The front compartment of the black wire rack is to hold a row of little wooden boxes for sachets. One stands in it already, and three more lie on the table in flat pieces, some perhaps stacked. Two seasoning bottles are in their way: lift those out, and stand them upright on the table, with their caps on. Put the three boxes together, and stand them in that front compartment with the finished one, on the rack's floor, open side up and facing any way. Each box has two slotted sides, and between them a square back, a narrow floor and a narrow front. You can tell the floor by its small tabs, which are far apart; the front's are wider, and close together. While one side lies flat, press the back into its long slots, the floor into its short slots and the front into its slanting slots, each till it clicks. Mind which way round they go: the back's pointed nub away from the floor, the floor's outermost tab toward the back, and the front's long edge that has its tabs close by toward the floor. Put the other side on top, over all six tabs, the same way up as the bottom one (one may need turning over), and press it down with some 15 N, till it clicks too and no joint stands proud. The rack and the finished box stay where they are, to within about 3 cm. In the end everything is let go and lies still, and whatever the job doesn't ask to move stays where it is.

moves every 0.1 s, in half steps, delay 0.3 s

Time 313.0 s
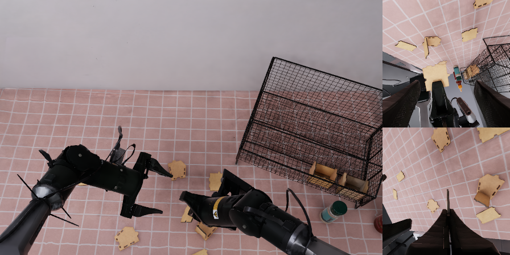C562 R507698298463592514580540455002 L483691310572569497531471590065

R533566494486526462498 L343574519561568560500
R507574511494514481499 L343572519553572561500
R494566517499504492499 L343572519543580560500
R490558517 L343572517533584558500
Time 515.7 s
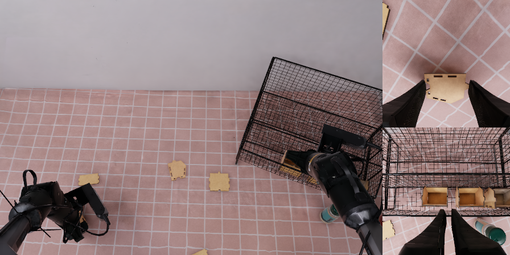C562 R576691328517590541592500462009 L426728301500600500557500418060

R499478506506500501500
R499484506
R500488504
R500494502
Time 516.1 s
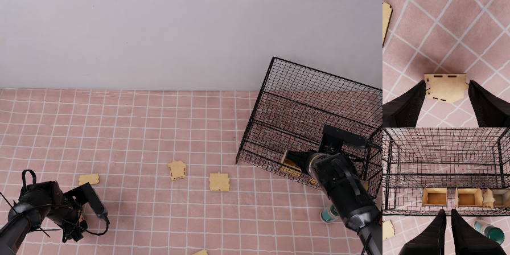C562 R576690328518589542593500462009 L426728301500600500557500418060

hold
hold
hold
L524494501500488500490
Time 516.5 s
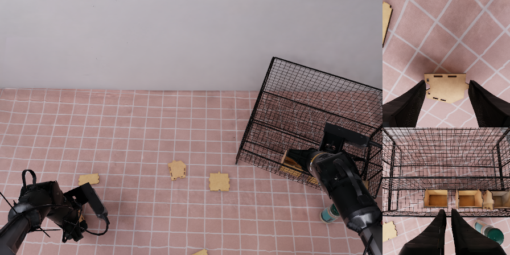C562 R576688329518588544593500462009 L426728301500600500557500418060

L548488502500478500490
L591480499500458498490
L619474496500444498490
L638476495498432498490
L642478495498426498490
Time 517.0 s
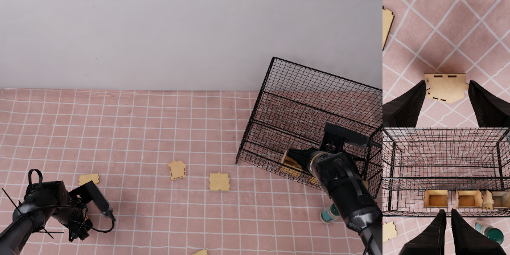C562 R576688329518588544593500462009 L433726301499600500565500424060

L642486495496420498490
L642494493494416499490
L640500491494410501490
L642504491494406501490
